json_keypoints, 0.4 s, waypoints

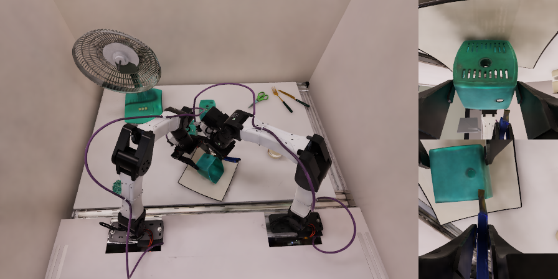R 241 -30 152, 20 23 -95, 76 -65 1, 13. L 264 51 82, -25 -36 -90, 81 -59 1, 78. Camera -210 42 964, 55 -3 -84, -5 -100 0
{"right": {"points": [216.9, -57.5, 265.9, 228.9, -19.1, 151.6, 254.0, -40.3, 151.9]}, "left": {"points": [294.9, 93.6, 189.7, 303.8, 21.8, 82.3, 225.1, 79.6, 81.5]}}

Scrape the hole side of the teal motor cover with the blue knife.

{"right": {"points": [220.8, -52.3, 263.2, 235.9, -21.0, 147.9, 251.1, -34.1, 148.0]}, "left": {"points": [294.7, 93.8, 189.8, 294.3, 28.8, 82.2, 234.2, 73.0, 81.6]}}
